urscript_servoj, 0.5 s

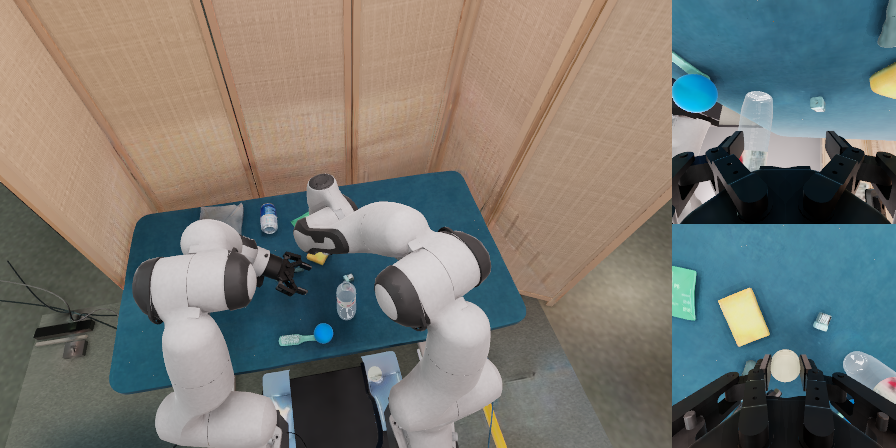R joints 12 13 11 -123 -3 135 32, 514 -25 170, -1 0 -100, -78 -62 1, 30. L joints -9 21 7 -133 -67 111 -78, 432 51 108, -20 -83 -52, 98 -19 -8, 85. Camera -155 -14 1262, 57 -4 -82, -10 -99 -2
servoj([0.2124, 0.2197, 0.2005, -2.1511, -0.0596, 2.3545, 0.5669]) # right
rq_move(166) # right
servoj([-0.1593, 0.3685, 0.1146, -2.3131, -1.1714, 1.9457, -1.3539]) # left
rq_move(0) # left

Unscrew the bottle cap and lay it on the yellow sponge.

servoj([0.2258, 0.4722, 0.1736, -1.9065, -0.1075, 2.3652, 0.6559]) # right
rq_move(255) # right
servoj([-0.2087, 0.2741, 0.1597, -2.3964, -1.1430, 2.2335, -1.5180]) # left
